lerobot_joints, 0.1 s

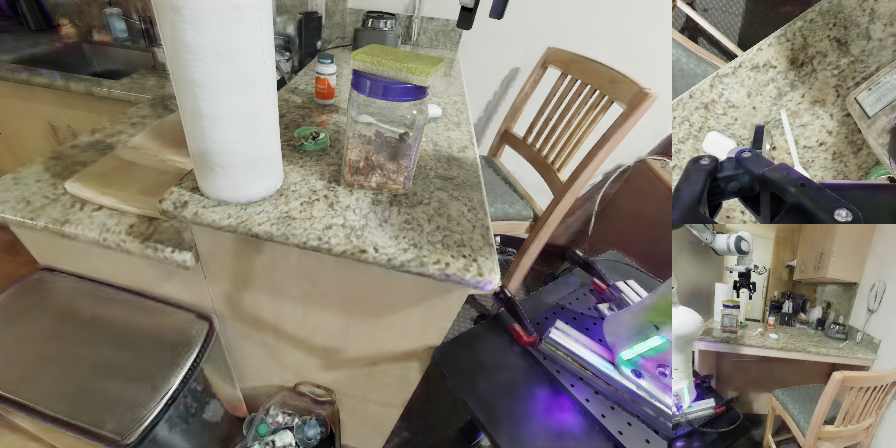R joints 9 -23 12 -123 1 102 3, 412 161 228, 4 -7 -100, -26 96 -7, 87. Camera 28 613 311, 64 -39 -66, -47 -88 6
{"j1.pos": 9.0, "j2.pos": -22.7, "j3.pos": 12.1, "j4.pos": -123.1, "j5.pos": 1.1, "j6.pos": 102.0, "j7.pos": 3.3, "grip.pos": 100}

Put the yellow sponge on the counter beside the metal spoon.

{"j1.pos": 10.8, "j2.pos": -19.1, "j3.pos": 13.6, "j4.pos": -117.7, "j5.pos": 2.6, "j6.pos": 99.3, "j7.pos": 2.1, "grip.pos": 100}
